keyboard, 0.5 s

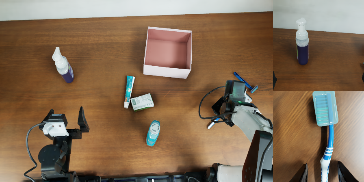R 364 894 256, 26 93 24, 66 1 -75, 34. L -230 736 213, -3 14 99, 99 -9 4, 98. Camera 910, 0 93 36, 100 0 0

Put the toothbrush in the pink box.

R> d1 r9 w1 l1 x34
